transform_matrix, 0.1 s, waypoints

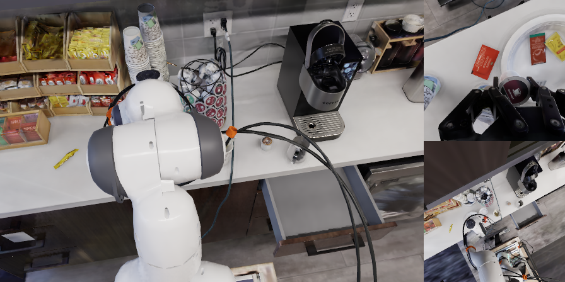R 533 42 124, 0 1 -100, 34 94 1, 45. Camera -147 -64 1078, 58 -6 -81, -12 -99 -1
matrix: -0.942 0.336 0.003 0.533 0.336 0.942 0.008 0.042 0.000 0.008 -1.000 0.124; gripper: 0.045

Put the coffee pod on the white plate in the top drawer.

matrix: -0.941 0.338 0.000 0.484 0.338 0.941 0.002 -0.013 0.001 0.002 -1.000 0.133; gripper: 0.005
